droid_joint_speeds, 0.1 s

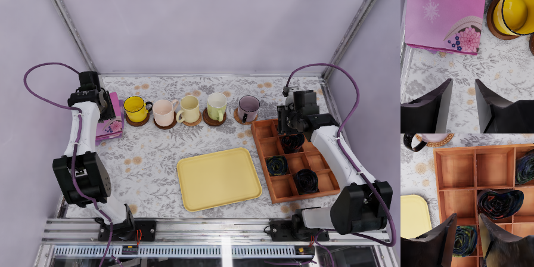R joints 7 78 64 -37 0 0, 338 -265 167, 63 7 -78, 11 -99 1, 32. L joints 13 93 83 -48 -4 -5, 376 400 180, 51 19 -84, 32 -95 -2, 31. Camera -177 38 976, 52 1 -86, 0 -100 -1

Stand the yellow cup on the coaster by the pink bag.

done
